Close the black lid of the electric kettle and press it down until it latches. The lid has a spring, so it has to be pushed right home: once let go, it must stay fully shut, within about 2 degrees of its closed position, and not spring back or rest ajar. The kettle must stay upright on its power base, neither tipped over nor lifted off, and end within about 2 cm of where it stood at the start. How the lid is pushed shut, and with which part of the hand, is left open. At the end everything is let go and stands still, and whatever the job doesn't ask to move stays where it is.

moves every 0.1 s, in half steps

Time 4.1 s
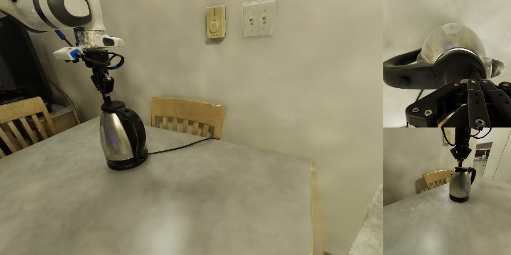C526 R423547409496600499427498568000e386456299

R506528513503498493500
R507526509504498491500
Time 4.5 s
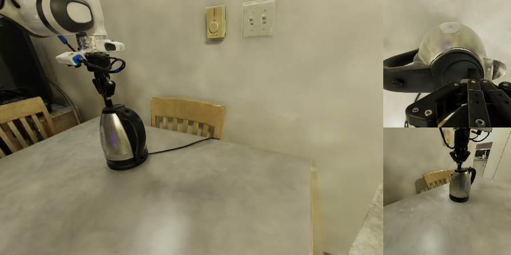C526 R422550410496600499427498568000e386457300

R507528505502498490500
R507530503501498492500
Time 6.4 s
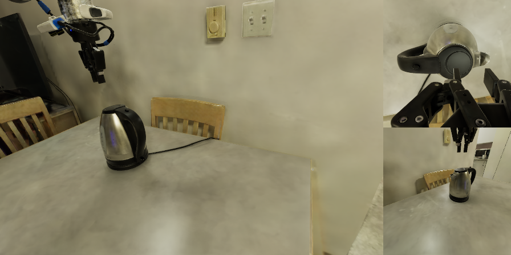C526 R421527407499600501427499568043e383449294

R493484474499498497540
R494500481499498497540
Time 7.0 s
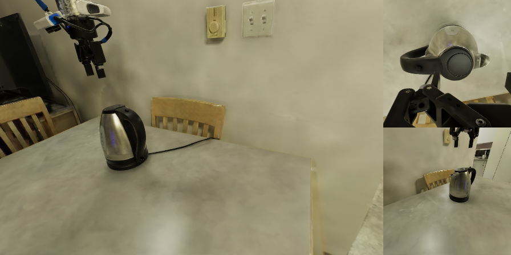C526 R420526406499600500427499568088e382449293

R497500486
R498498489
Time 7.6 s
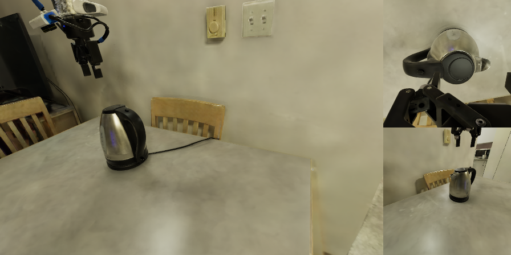C526 R419525404499600499427500568088e381447291

R507504505
R507502505
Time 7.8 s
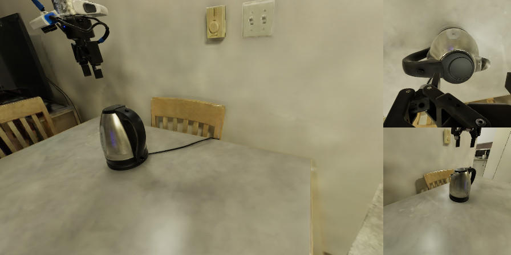C526 R420525404499600500427500568088e381447291

R505502504
R503500503
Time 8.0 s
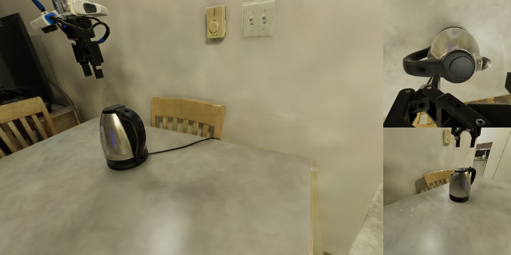C526 R420526404500600500427500568088e381447291

R503500503
hold
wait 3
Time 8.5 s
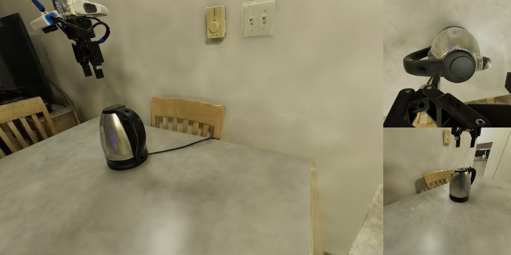C526 R420525404500600500426500568088e381447291

hold
hold
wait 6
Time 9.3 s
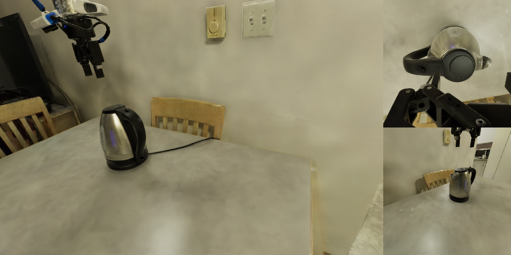C526 R420525404500600500426500568088e381447291

hold
hold
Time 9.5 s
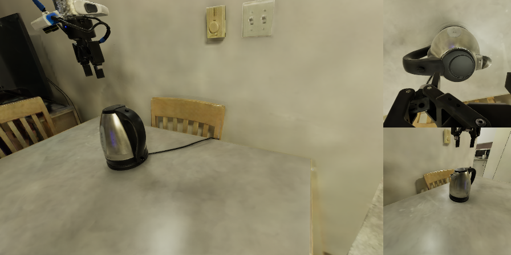C526 R420526405500600500426500568088e381447291

hold
hold
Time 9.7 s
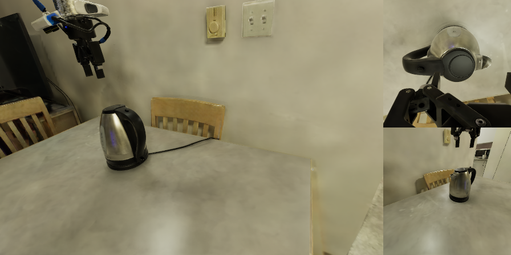C526 R420526405500600500426500568088e381447292

hold
hold
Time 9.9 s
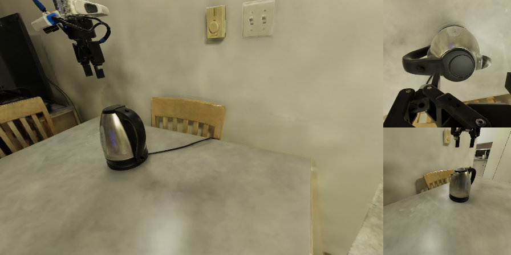C526 R420526405500600500426500568088e381447292

done
